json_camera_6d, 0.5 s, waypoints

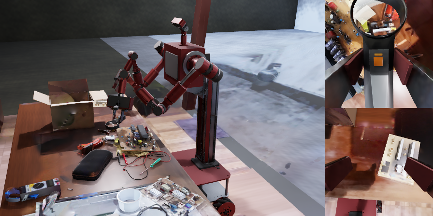R -363 -152 2454, -51 85 10, -36 -32 87, 92. L -279 73 1962, -14 99 -7, -94 -11 33, 43. Base. Head 0 47. Camera 851, 0 -94 -34
{"right": {"position": [-0.363, -0.152, 2.454], "rotation": [-0.780, -0.408, -0.475, -0.365, -0.321, 0.874], "gripper": 0.092}, "left": {"position": [-0.279, 0.073, 1.962], "rotation": [-0.316, -0.107, -0.943, -0.939, -0.111, 0.327], "gripper": 0.043}, "base": [0.000, 0.000, 0.000], "head": [0.000, 0.821]}

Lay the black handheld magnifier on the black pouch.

{"right": {"position": [-0.363, -0.152, 2.454], "rotation": [-0.780, -0.408, -0.474, -0.364, -0.320, 0.875], "gripper": 0.092}, "left": {"position": [-0.312, 0.131, 1.795], "rotation": [-0.366, -0.110, -0.924, -0.916, -0.132, 0.379], "gripper": 0.000}, "base": [0.000, 0.000, 0.000], "head": [0.000, 0.819]}
